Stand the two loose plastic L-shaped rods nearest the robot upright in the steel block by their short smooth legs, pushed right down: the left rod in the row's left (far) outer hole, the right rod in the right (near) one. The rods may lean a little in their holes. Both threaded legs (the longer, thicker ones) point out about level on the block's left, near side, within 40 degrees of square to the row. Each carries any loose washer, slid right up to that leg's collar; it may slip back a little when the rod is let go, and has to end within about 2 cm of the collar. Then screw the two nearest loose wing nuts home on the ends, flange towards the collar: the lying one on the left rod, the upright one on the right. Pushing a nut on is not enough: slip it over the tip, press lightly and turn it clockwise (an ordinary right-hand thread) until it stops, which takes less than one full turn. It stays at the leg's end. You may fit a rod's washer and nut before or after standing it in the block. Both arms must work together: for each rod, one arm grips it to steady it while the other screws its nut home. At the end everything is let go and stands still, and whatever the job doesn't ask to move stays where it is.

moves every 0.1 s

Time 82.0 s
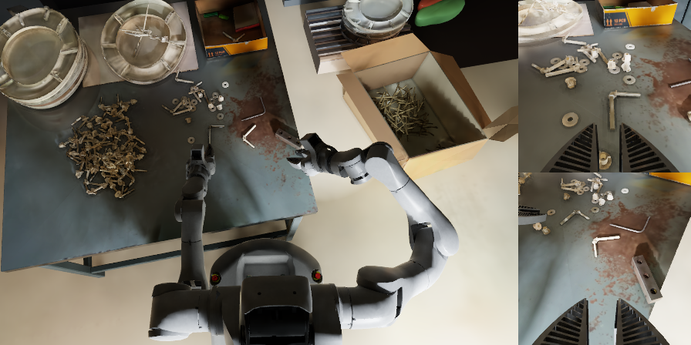C570 R532806378460582540574504567032e614761295 L451835400498563578600501502025e443794255

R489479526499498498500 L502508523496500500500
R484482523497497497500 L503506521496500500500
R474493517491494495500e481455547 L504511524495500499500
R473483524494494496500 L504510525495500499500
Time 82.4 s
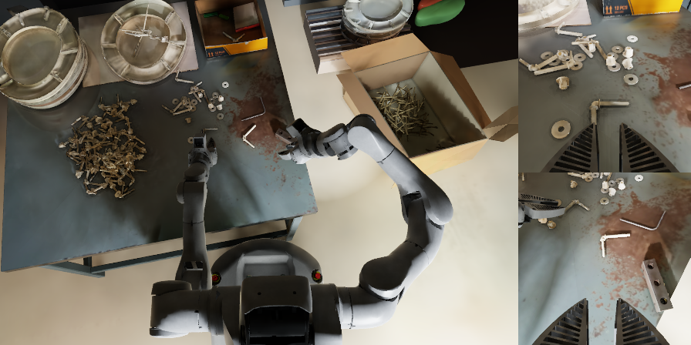C570 R524805383463588528570507571032e607748311 L452840409498568573600500502025e443792268

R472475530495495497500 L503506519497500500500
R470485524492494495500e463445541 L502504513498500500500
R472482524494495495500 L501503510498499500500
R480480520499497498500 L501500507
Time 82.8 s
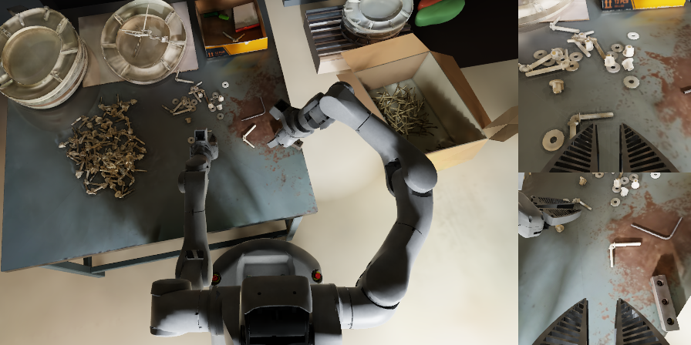C570 R514802390467593516566511575032e594730325 L453842414498571571600500503025e444790275

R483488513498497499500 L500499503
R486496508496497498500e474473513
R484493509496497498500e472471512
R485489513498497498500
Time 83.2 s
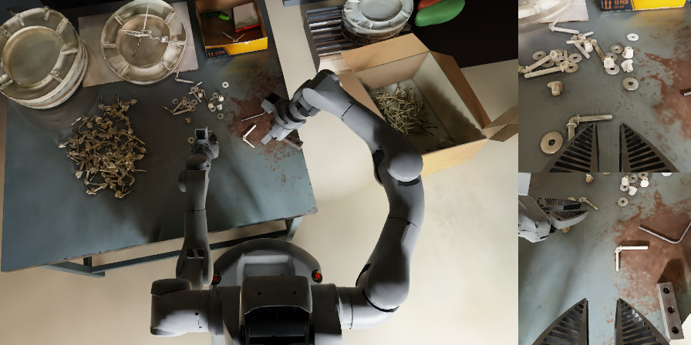C570 R510801392469595509563514576032e584722329 L453842414498571571600500503025e444790276

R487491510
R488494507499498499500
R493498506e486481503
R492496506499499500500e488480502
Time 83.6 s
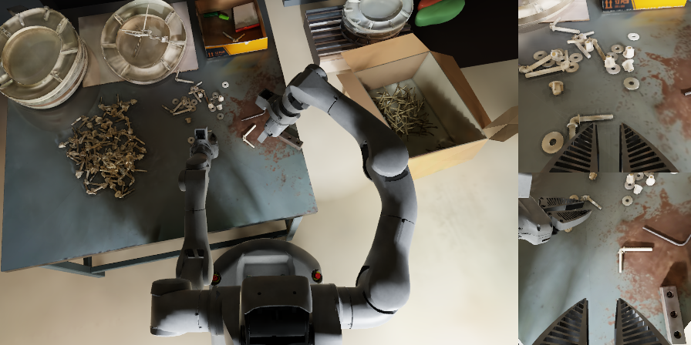C570 R507802393471596505562515577032e578717331 L452842414498571571600500503025e444789276

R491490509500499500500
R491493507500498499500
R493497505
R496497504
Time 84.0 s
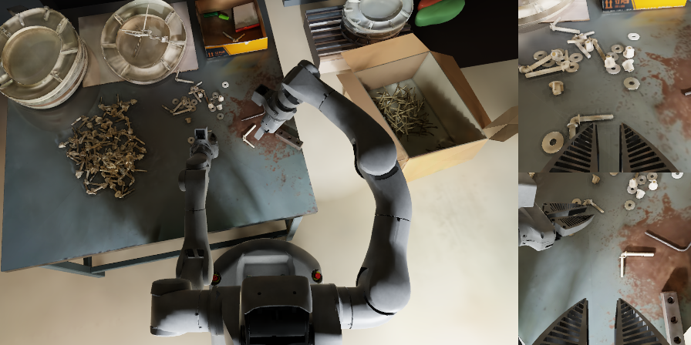C570 R504800395471596503561516578032e572713332 L452842414498571571600500503025e444789276

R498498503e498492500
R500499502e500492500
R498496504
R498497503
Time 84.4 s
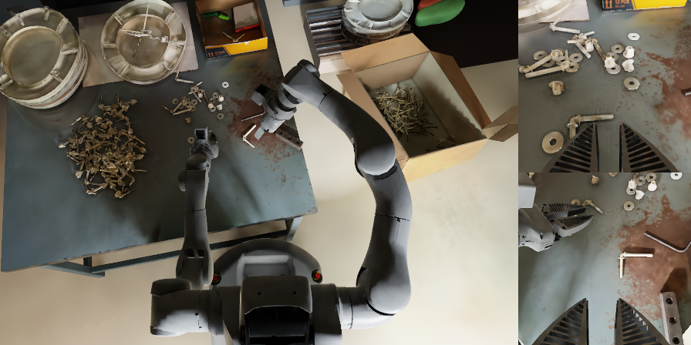C570 R504799396471596504561515578032e572711331 L452842414498571571600500503025e444789276

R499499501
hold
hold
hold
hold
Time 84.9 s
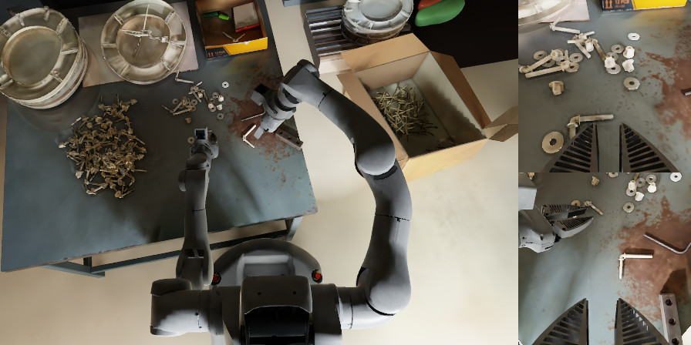C570 R504799396471596504561515578032e572711331 L452842414498571571600500503025e444790276

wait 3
L497499498
L494498496500498500500
L488498493500496500500
L486500490500495500500
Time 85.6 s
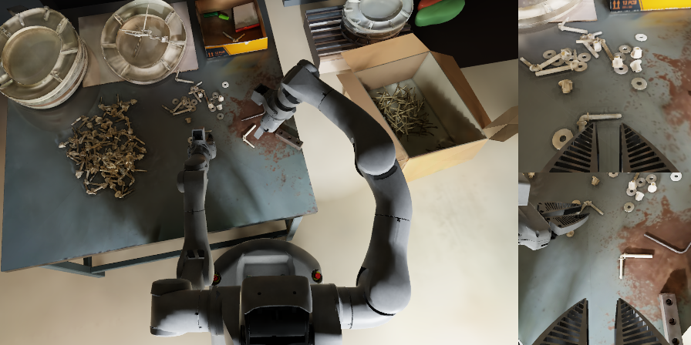C570 R504799396471596504561515578032e572711331 L450841413496571571600500506025e445790275

L490501491500496500500
L493501492500497500500
L492501493500497500500
L492501494500497500500
